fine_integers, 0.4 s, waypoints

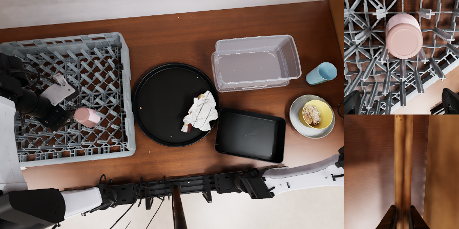R 202 -731 68, 22 -35 -91, -2 -94 35, 13. L 291 340 194, -1 0 -100, -70 -71 1, 77. Camera 143 3 778, 18 -2 -98, -11 -99 0
20173,-73118,6796,27650,226,3172,1344,29106,33962,19361,29013,-11846,-173,7686

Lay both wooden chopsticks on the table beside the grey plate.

20621,-72158,1666,28178,609,3483,894,29116,33962,19364,29018,-11852,-156,7702
